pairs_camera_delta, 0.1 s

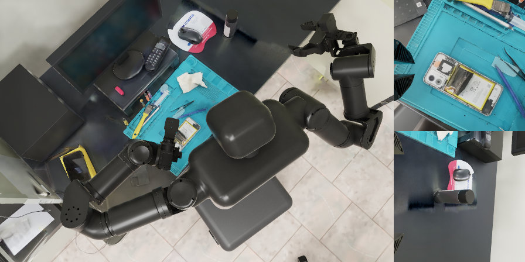R 361 -359 1296, -68 -30 66, 54 -82 19, 94. L -108 82 1345, -2 2 100, 98 20 1, 14. Camera 1445, 0 -20 -98

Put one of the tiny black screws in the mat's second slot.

L: position x=+35 y=-2 z=+21 rotation rx=-6.1 ry=+1.3 rz=+2.8 grip=-1
